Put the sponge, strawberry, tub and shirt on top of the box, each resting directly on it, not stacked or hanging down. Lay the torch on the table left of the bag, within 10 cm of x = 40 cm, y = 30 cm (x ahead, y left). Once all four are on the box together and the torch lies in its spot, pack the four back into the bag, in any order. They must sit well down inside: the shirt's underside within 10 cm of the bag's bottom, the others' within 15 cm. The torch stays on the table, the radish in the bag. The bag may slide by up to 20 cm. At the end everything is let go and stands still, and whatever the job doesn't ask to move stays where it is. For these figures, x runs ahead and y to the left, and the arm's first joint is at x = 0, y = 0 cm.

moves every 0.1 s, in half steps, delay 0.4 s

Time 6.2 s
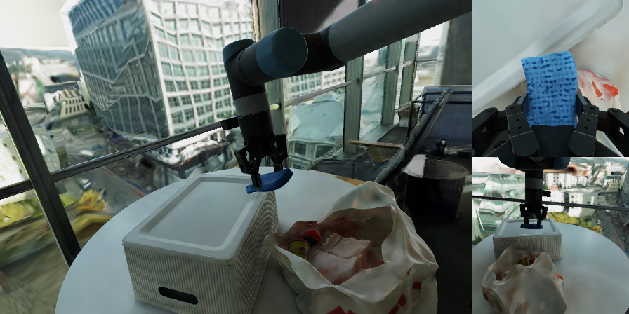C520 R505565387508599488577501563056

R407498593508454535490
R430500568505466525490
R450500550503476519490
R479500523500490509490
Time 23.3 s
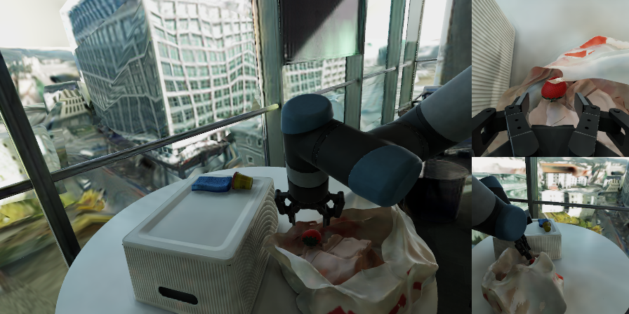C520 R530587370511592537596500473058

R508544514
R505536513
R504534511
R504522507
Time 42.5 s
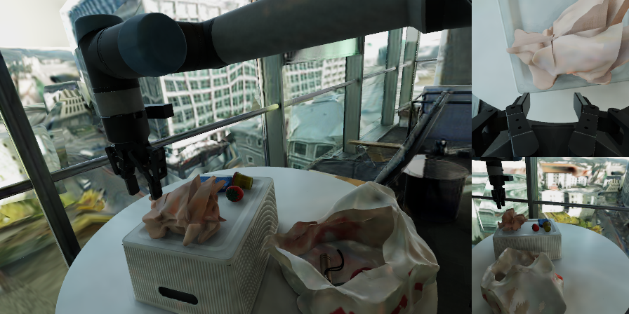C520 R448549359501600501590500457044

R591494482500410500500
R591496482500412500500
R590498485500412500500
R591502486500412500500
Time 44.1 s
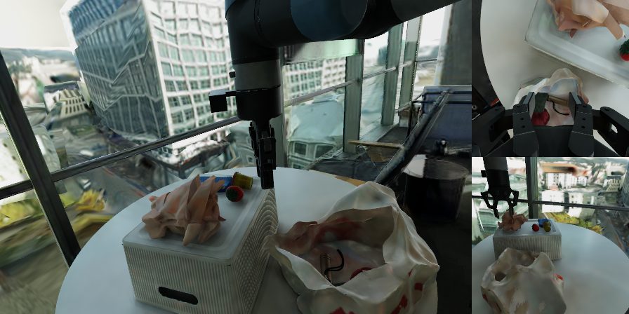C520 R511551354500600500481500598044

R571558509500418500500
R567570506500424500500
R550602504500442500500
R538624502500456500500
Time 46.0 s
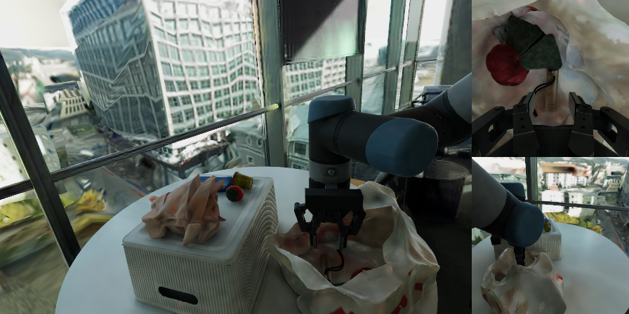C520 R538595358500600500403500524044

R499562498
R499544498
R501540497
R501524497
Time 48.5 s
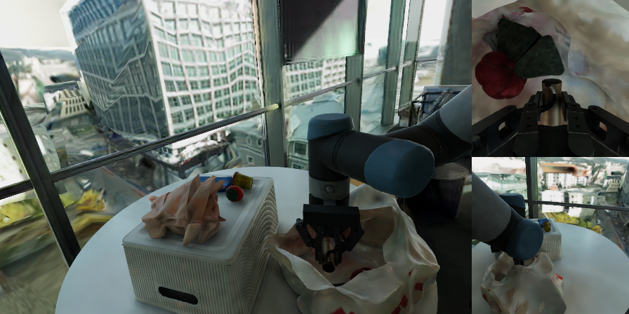C520 R537596355500600498404501528025

R497480499
R497494502
R497494504
R497494502
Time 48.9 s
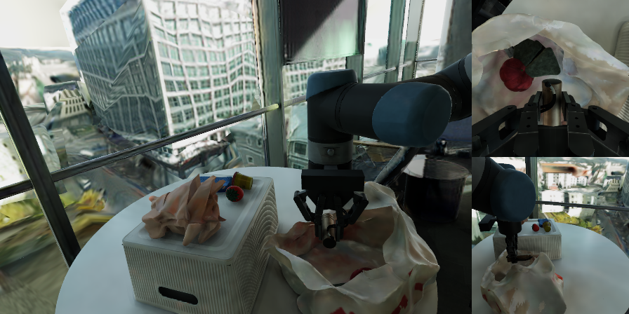C520 R536581352500600498404501528025

R497494502
R498496501
hold
hold
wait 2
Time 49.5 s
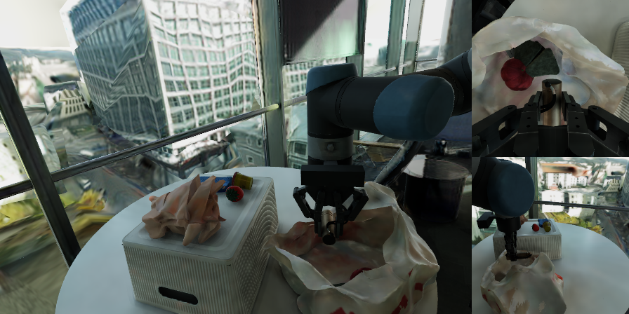C520 R536581352500600499404500528025

R481494483500504500490
R464490465500508500490
R438488434500512500490
R425488418500516500490
R410498404500518500490
R406508401500518500490
R406532401500516500490
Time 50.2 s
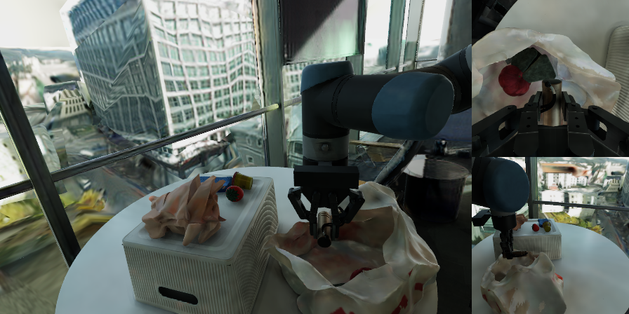C520 R530579347500600499405500532025

R410546404500514500490
R416566410500514500490
R419574412499514498490
R431592426499512498490
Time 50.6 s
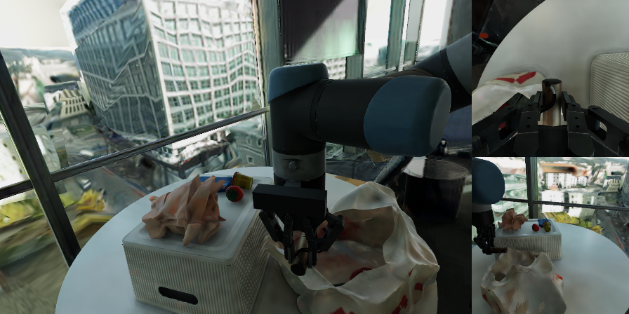C520 R514580329499600499410500543025

R442606436499510498490
R468608463
R488602482
R503576496
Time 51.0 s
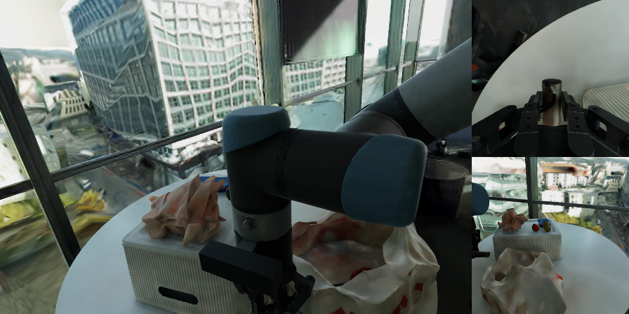C520 R498593313499600499414500550025

R504560495
R504544495
R505542497
R505528497
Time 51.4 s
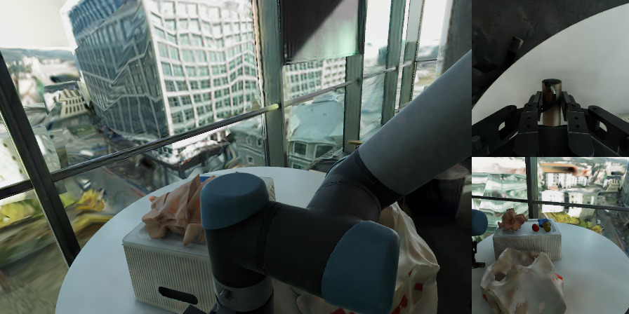C520 R494610309499600500415499552025

R505516497
R505508497499500498521
R505506497499500498521
R505506497499500498521
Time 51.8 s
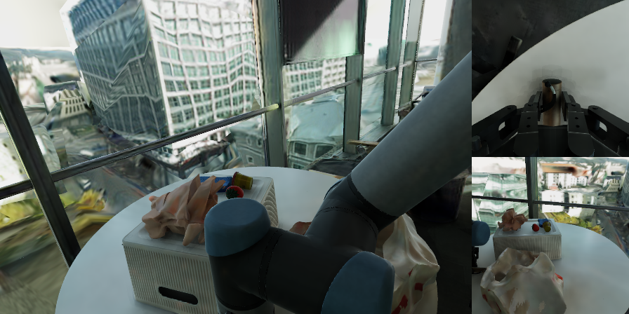C520 R494616309499600500415499552025

R503504498499500498513
hold
hold
hold
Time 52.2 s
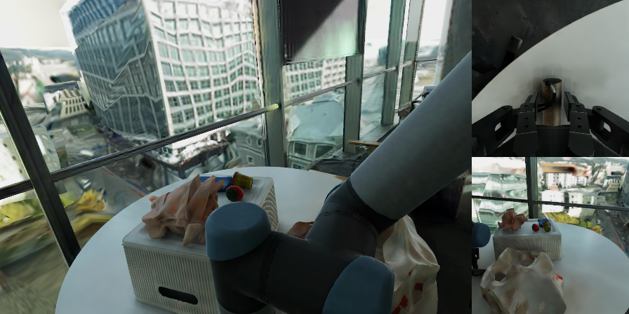C520 R494616309499600499415500552043

hold
hold
hold
hold
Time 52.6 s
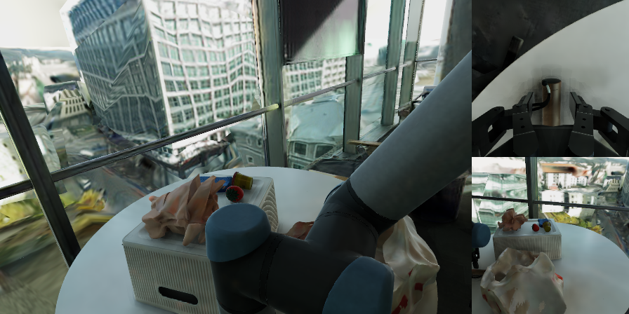C520 R494617308500600499415500552045

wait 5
R500472500
R500442500
R504398507
R508374514
R524360535503504501500
R534362550503510501500
R554380573502522499500
R564392586501530497500
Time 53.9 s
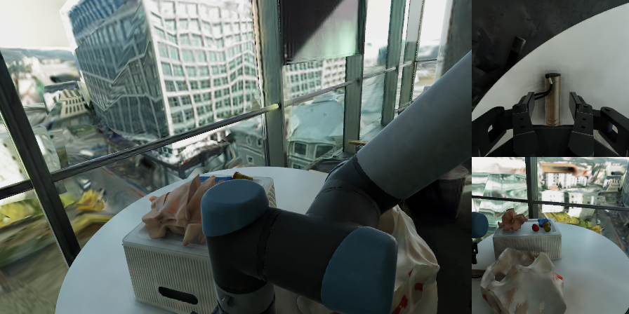C520 R495602309501600499415501552045

R575414602500534496500
R578424608502532495500
R574440617502532495500
R568444622502532495500
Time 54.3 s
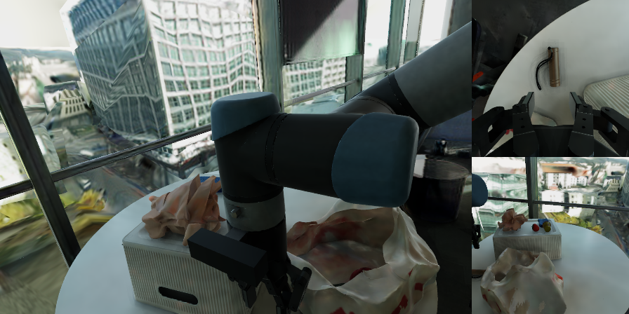C520 R504581320502600499421502562045

R555452632502536495536
R549460638502538495536
R536472643503538494535
R529478646503538494523
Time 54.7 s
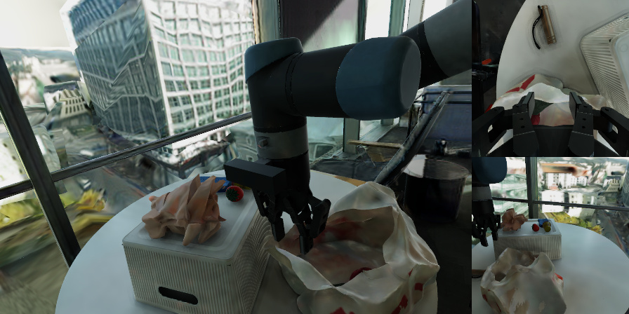C520 R518569341506600498436505576045

R506484647503538494512
R493486648503542494500
R458490638503540494500
R437492629503540494500
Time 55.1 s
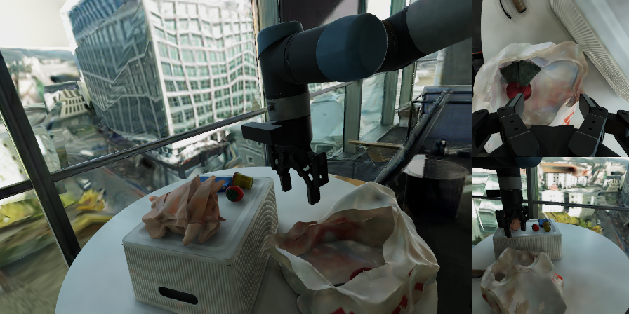C520 R525563367509600498456506589080

R401498603503536494500
R383500586505532493500
R366504563503528494500
R362502556504528495500
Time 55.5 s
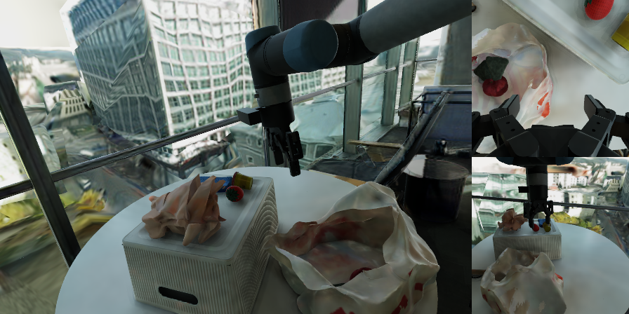C520 R519561392513599497480505598081

R360504548504528495500
R358504549504526495500
R368504546503524494500
R377506543502522495500
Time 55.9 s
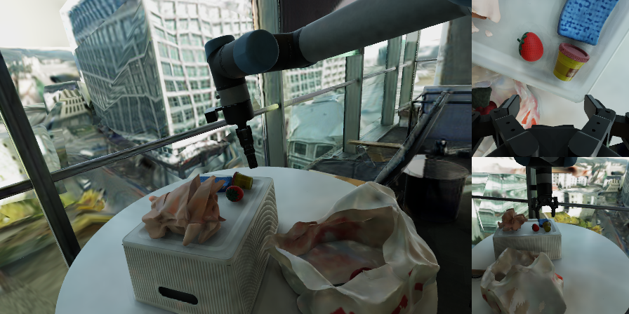C520 R496561406516599497500504600081

R409502530503518496500
R435508520505512502500
R469504506505506504500
R486502503
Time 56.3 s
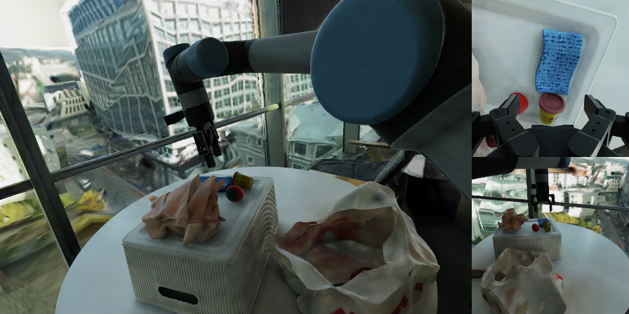C520 R472561415519598496516501599081

hold
R498496501
hold
hold
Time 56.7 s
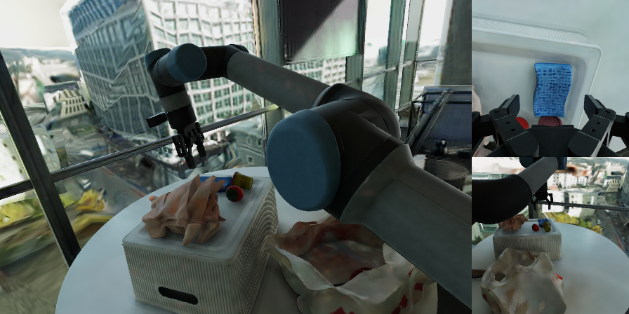C520 R464563417518598497521499598081

hold
hold
hold
hold
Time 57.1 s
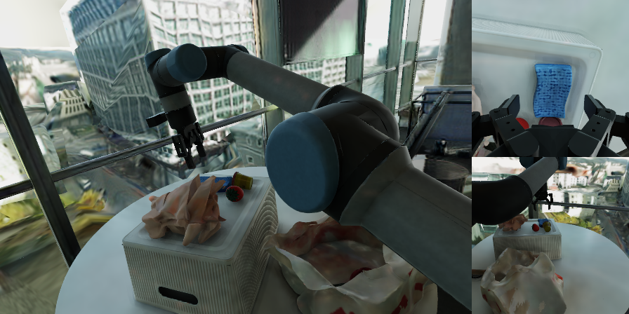C520 R464562417518598497521499598081

hold
R504520500499508498500
R507540501497516495500
R512558500498514497500
R513562502499508498500
R514558497
R509538500
R508528498
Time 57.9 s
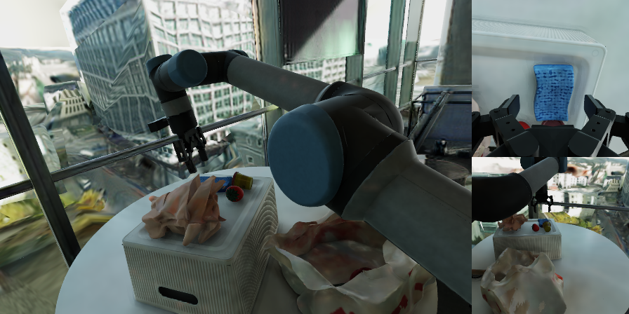C520 R464568417520598495528500596081

R509524500
R504512500
hold
R501494502500500500460
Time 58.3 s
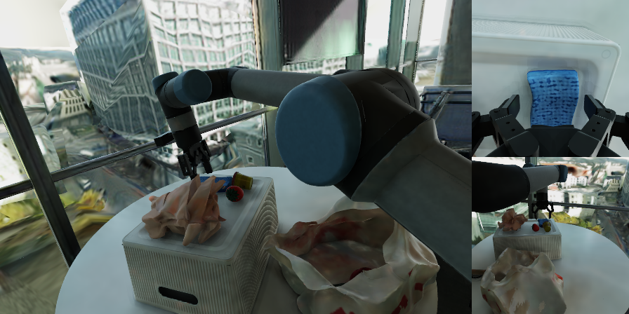C520 R466578417520598494529500596081

R503496501500500500460
R500496500500500500460
R500500500500500500460
R500500500500500500460
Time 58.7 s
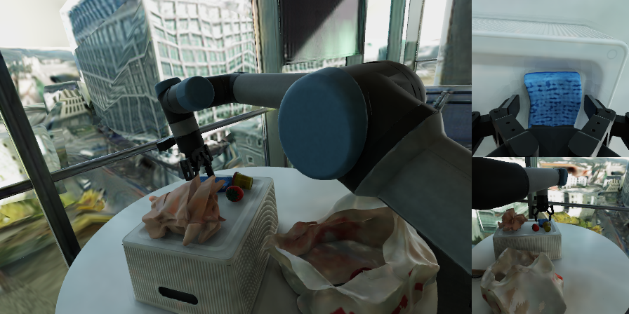C520 R467580417520598494529500596079

R502502499500500500460
R500502500500500500460
hold
hold
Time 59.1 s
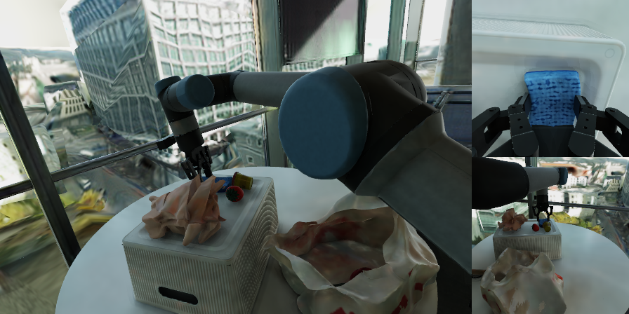C520 R467579417520598494529500596052

hold
hold
R500480500
R500460500
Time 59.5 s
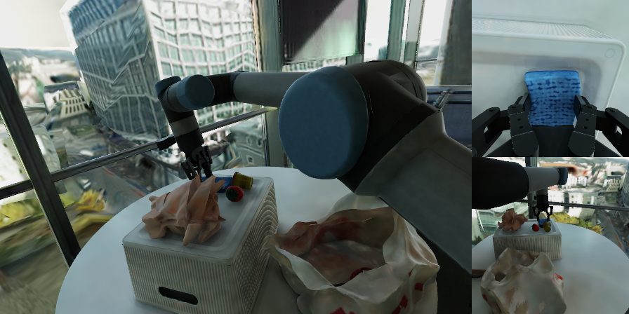C520 R467579417520598494529500596052

R500438500
R500432500
R500440500
R500456500
R500480500
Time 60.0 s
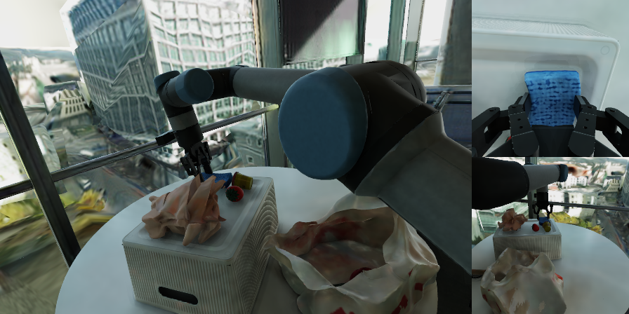C520 R467573417520598494529500596052

R498494501
R498506501
R498504501
hold
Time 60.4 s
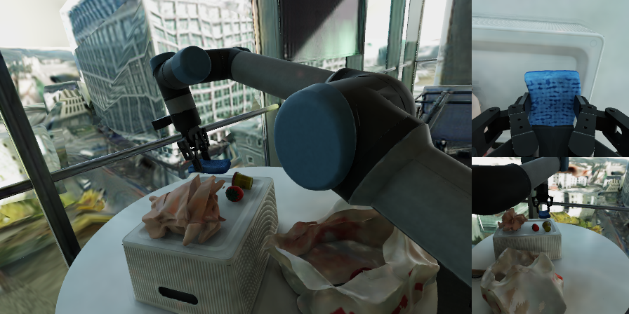C520 R467563417520598494529500596052

hold
hold
hold
hold
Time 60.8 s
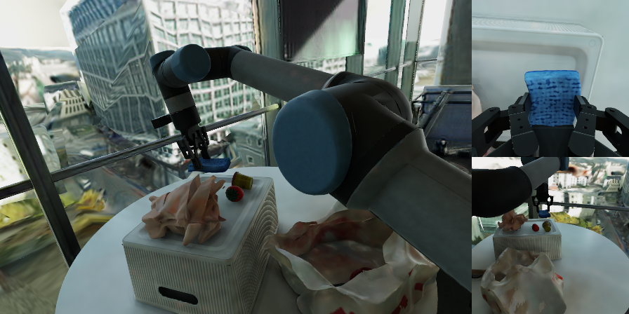C520 R467564417520598494529500596052

hold
R527498487500494500490
R553496475500488500490
R596488454499478503490
R613482449500474504490
R634480437500470504490
R635474439502470503490
R635478430502468503490
R632480425502466503490
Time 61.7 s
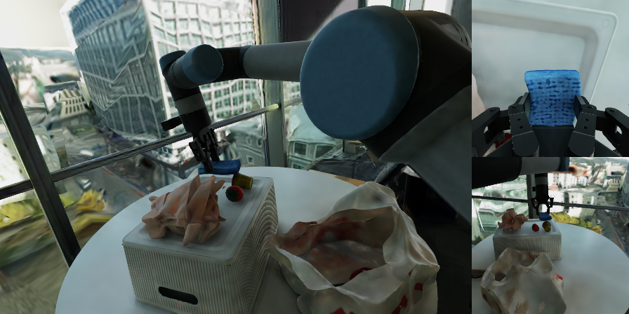C520 R481564410520598495517501598052

R618488407502454503490
R607494397503442501490
R583502378503424501490
R570508370503416498490
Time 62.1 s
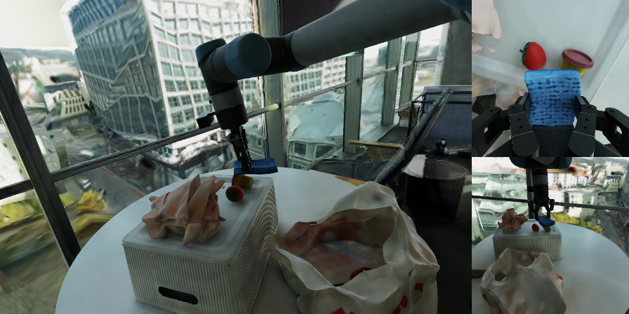C520 R505562397518598499497502600052

R553514365503410498490
R549518365503412498490
R540546391503424498490
R538572415503438498490
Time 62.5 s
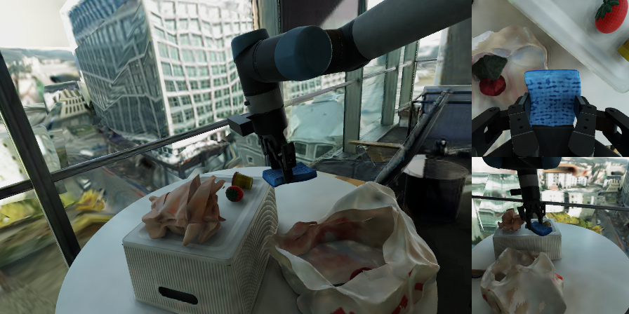C520 R522563376516598507455501589052

R529606470502464499490
R523622504502478499490
R519630531500494500490
R520626532
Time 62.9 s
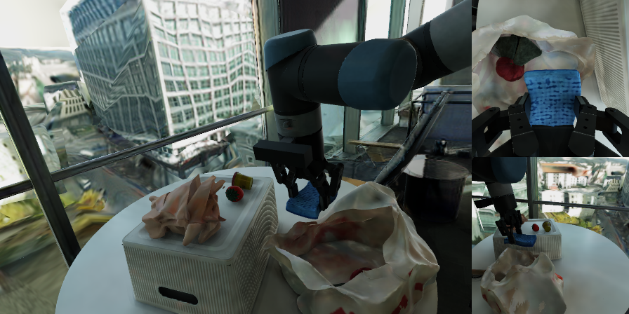C520 R530572356512598516418501557052

R525618537
R526614538
R522588531
R515566524
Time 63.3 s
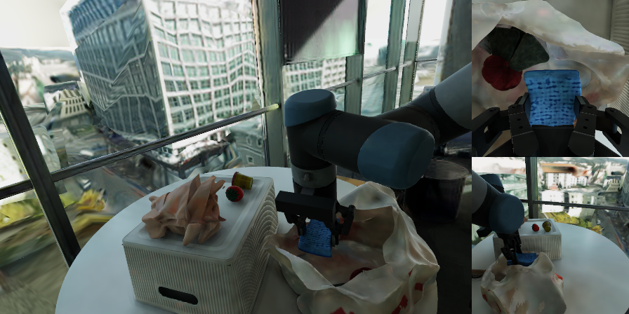C520 R534594359510598517413501550052

R510544513
R509540509
R506522503
R504510500
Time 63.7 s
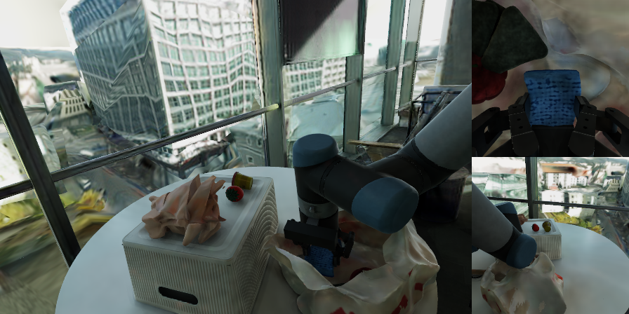C520 R537611365510598517413501550052

R502500499500500500515
R502500499500500500515
R502498499500500500515
R500498500501500502510
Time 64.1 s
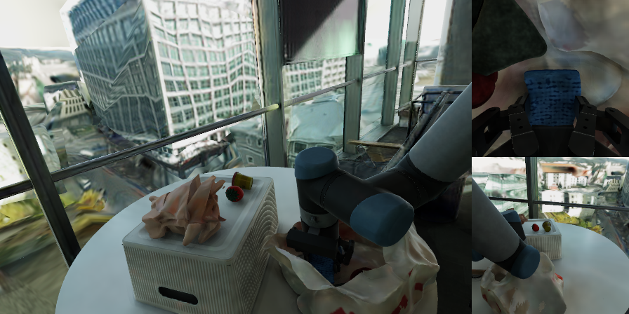C520 R538616366511598517413501550052

hold
hold
hold
hold
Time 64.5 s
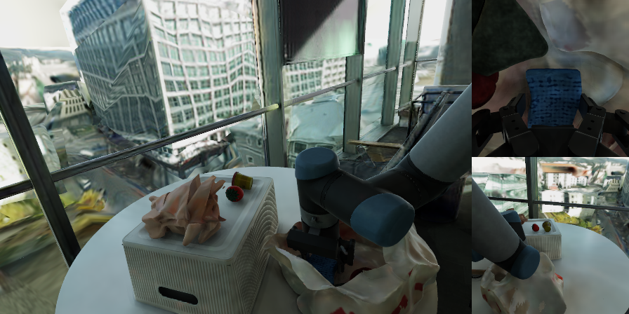C520 R538616366510598517413501550067

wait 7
R497472495
R494446490
R490400483
R486378478
R483354477
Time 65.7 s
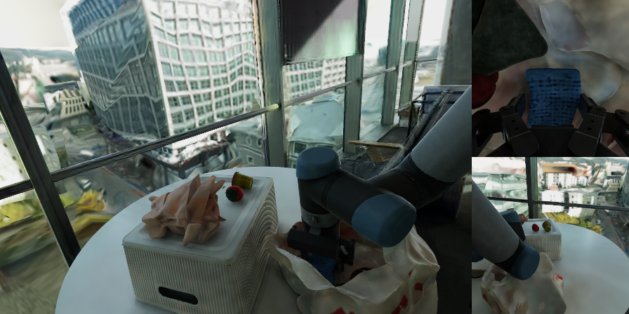C520 R538615366510598517413500550067

R482352476
R476354502498498501495
R467362527494496501495
R456394577482492508500
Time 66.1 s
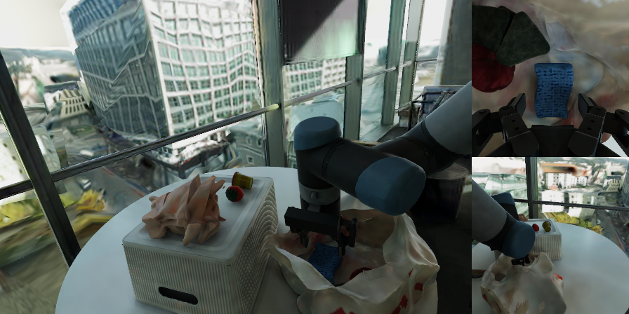C520 R536595362510598517413500550067

R452422607472488511500
R436456624468486516500
R420470620468486513500
R395488599471490514500
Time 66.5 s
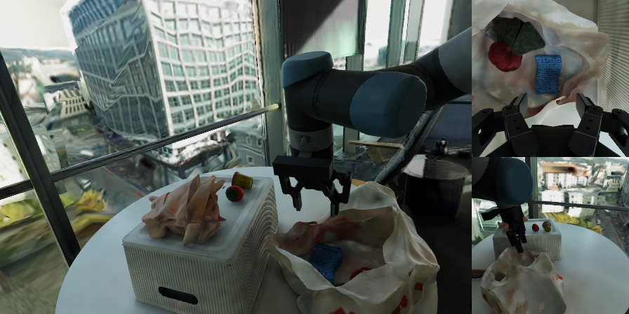C520 R531570366508599513412501548062

R379494583475490512500
R370500558481492511500
R371502544483492507500
R399506524487494505500
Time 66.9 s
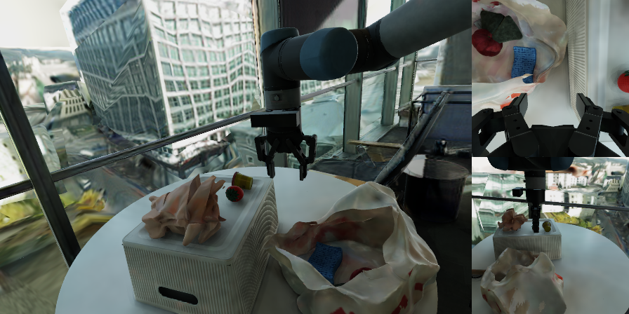C520 R517563387499600493408502540062

R425506517489496504500
R464508506495498503500
R483508503
R497506499
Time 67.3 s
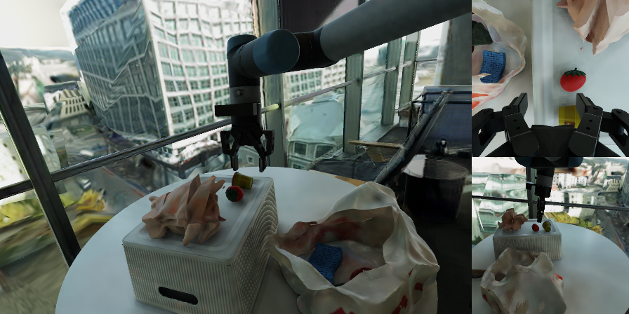C520 R495562397494598482406501535062

R497502499
R497502499
R499504498
hold
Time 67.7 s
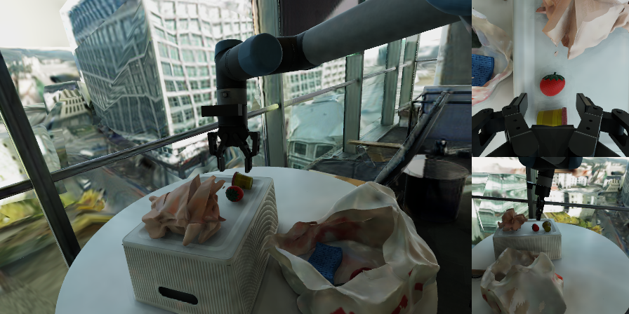C520 R491563397493598480406500535062

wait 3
R496520493
R493538488
R493560483
R495566482
R497560486
R496546489
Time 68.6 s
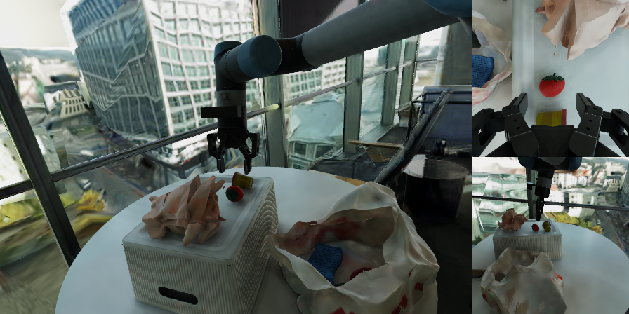C520 R490566396493598480406500534062

R498536492
R498534492
R500522496
R499510498
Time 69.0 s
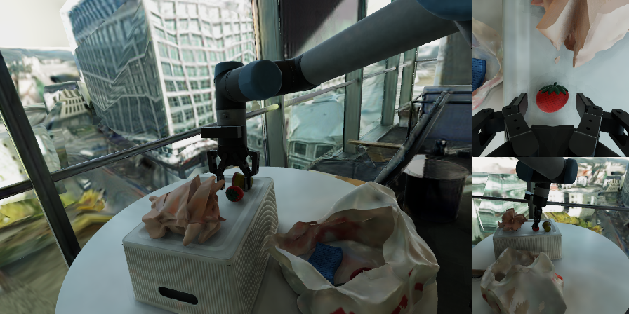C520 R489576394493598480406500534062

R499502498499500498460
R499502498499500498460
R500500500500500500460
R500500500500500500460
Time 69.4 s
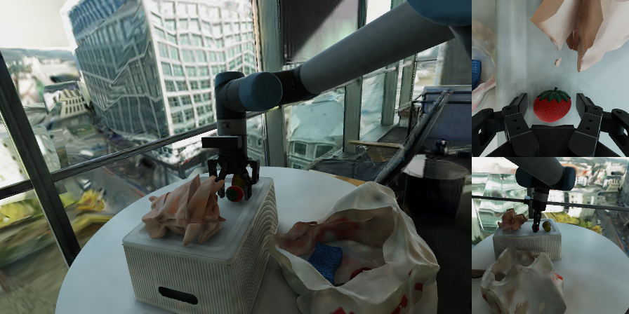C520 R489580393493598480406500534062

R502500499500500500460
R502500499500500500461
R502500499500500500461
hold
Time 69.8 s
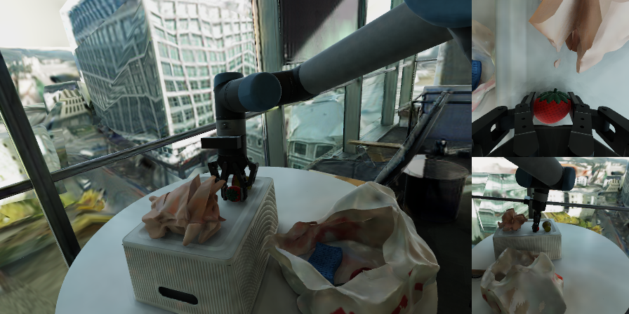C520 R488580393493598480406500534039

hold
hold
hold
R503480501
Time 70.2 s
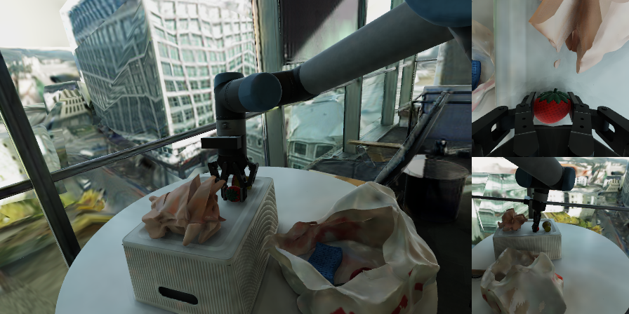C520 R488580393493598480406500534039

R503458501
R501432502
R501420502
R501428502
R500442500
R501466502
R501480502
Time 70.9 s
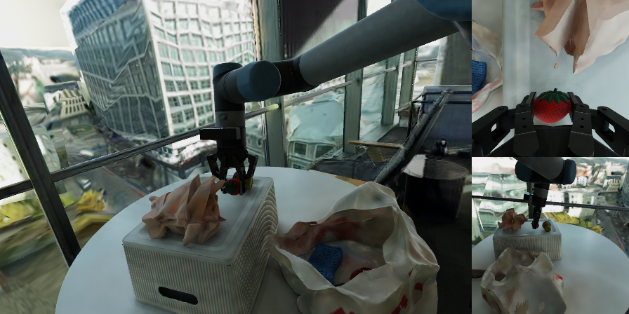C520 R489571393494598479406501534039

R501490502
R501490502
R501490502
R501490502
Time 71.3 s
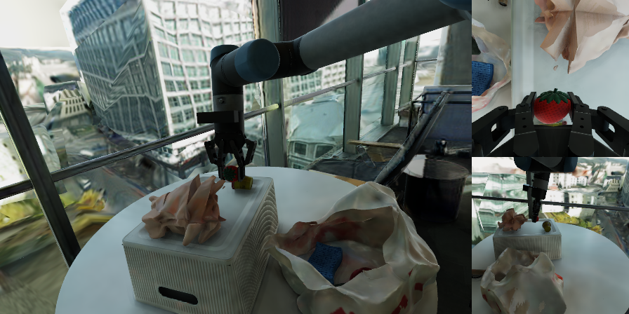C520 R489565393494598479406501534039

R500494500
R500496500
hold
hold
hold
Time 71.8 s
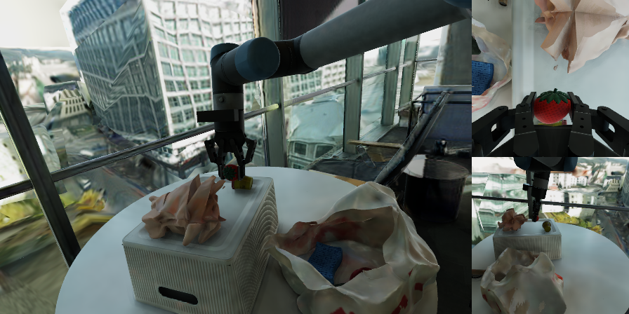C520 R489564393493598480406501534039

hold
R526496502504494503490
R551492501506488503490
R592486497515476506490
R613486490519470505490
R625490465526458506490
R620496445528452505490
